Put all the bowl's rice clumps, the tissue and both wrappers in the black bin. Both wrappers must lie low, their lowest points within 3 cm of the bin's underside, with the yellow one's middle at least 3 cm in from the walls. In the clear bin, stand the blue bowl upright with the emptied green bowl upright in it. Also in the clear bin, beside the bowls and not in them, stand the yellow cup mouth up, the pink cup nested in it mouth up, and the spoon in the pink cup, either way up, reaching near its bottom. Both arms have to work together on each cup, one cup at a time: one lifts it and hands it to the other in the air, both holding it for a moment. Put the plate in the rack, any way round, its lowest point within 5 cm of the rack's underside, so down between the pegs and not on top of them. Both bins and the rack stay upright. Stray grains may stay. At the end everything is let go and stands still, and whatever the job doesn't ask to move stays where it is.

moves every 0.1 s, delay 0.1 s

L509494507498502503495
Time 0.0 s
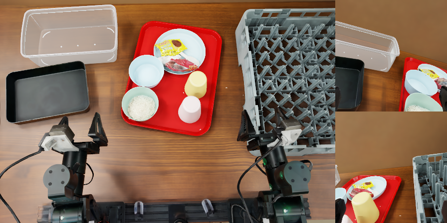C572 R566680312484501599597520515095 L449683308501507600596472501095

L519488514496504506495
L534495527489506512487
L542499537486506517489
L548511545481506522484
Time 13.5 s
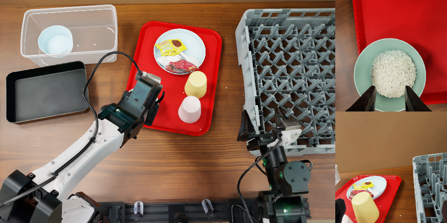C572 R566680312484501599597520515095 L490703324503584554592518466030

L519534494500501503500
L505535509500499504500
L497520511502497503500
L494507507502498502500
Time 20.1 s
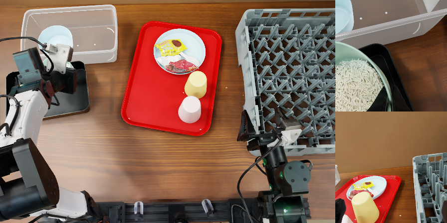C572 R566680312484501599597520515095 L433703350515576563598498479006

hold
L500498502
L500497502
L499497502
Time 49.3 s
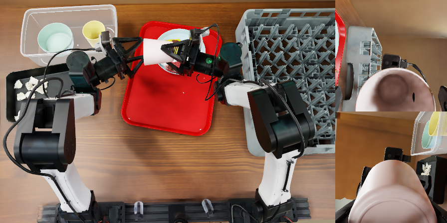C572 R501684357404497527500600510064 L489684360585501553500400502093

L508498496499504501500
L507497496498505502500
L505495497499504502500
R500496500 L505490497502503502500
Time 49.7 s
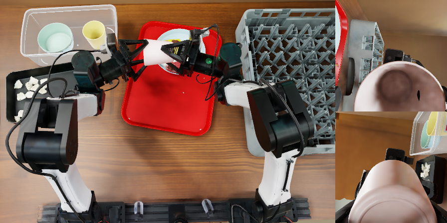C572 R501686357404498527500600508064 L491687360586505552501400507093

R500493499 L505487497504503501500
R500493499 L504486498503503501500
R500493499 L504487498503503501500
R500494499 L504486498503503500500
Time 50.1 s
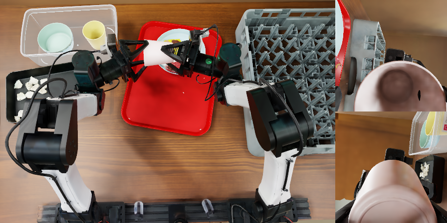C572 R501686357404498527500600508064 L491687360586506551502400507093

R500494499 L504487498504503500500
R500494499 L502487499504502500500
R500494499 L499488501503501500500
R499495499 L498490502
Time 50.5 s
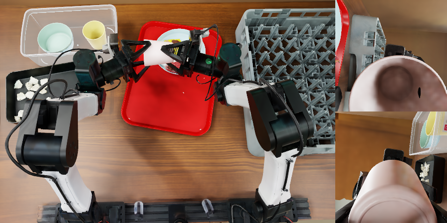C572 R501685357404498527500600509064 L493685359587505549503400505093

R499497500 L498495502
L498499501
L498501501
L498501501
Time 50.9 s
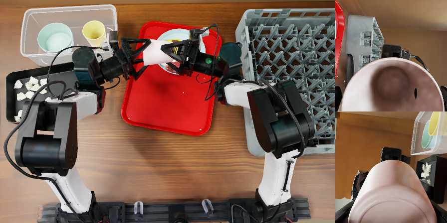C572 R501684357404497526500600510064 L493684359587504548503400504093

L498501501
hold
L499501501500500500460
L499501500500500500460
L500502500499500500460
L500502500499500500460
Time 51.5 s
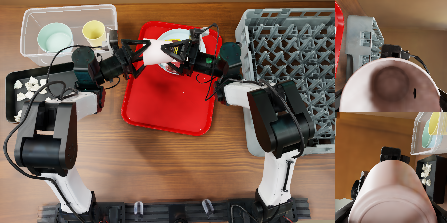C572 R501684357404498526500600510064 L493683359587504548503400503075

L500502500499500500460
hold
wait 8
R500500499501500500522
R501501500501500500522
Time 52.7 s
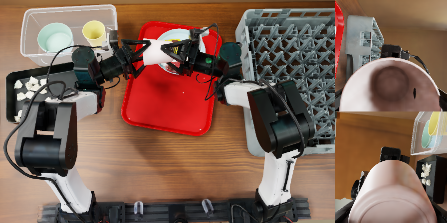C572 R501684357404497526500600510067 L493683359587504548503400503075

R501501500500500500518
R500504500
R500504500
R500504500
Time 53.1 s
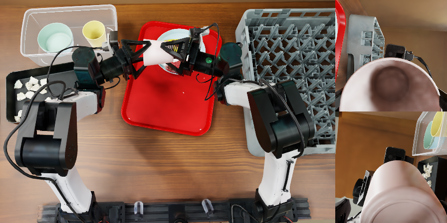C572 R501683357404496526499599512085 L493684359587505548503400505075

R515495495501501500500
R529486490503500500500
R540488498506501493494 L495484506505500504490
R548494511509502486494 L490469512509499509490
